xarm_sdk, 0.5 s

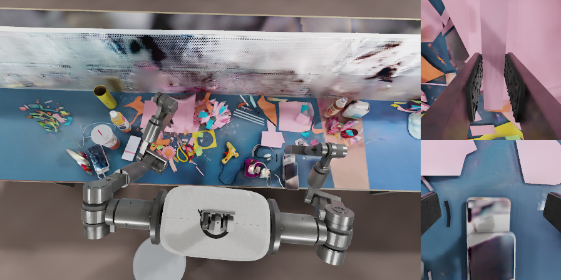R 398 -429 91, 25 0 -97, 0 -100 0, 94. L 513 296 56, 0 -1 -100, 92 -39 0, 19. Camera 14 23 1297, 32 2 -95, 9 -100 1
right.set_servo_cartesian([397.7, -429.4, 90.8, -180.0, -14.5, 0.0])
right.set_gripper_position(850)
left.set_servo_cartesian([512.7, 296.3, 56.3, 179.9, 0.9, 67.0])
left.set_gripper_position(170)

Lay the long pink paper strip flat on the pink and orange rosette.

right.set_servo_cartesian([397.7, -429.5, 90.8, -179.9, -14.4, 0.0])
left.set_servo_cartesian([419.6, 295.3, 55.3, 179.8, 2.4, 28.1])
left.set_gripper_position(57)
